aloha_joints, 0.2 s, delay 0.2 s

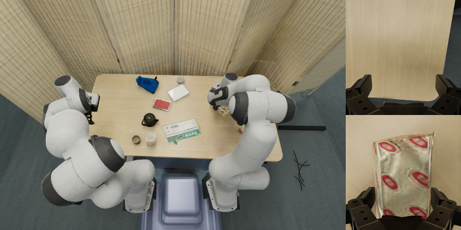R joints -13 19 7 -134 -6 153 -87, 515 -297 63, 1 -1 -100, 66 -75 1, 73. L joints 11 -19 24 -144 10 126 72, 348 496 258, 0 0 -100, -100 -1 0, 85. Camera -141 31 1173, 47 1 -88, -1 -100 -1
[0.190, -0.340, 0.421, -2.519, 0.167, 2.198, 1.259, 1.00, -0.228, 0.326, 0.128, -2.343, -0.109, 2.674, -1.519, 0.86]

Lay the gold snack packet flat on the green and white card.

[0.190, -0.340, 0.421, -2.519, 0.167, 2.198, 1.259, 1.00, -0.245, 0.316, 0.142, -2.339, -0.087, 2.651, -1.540, 0.85]
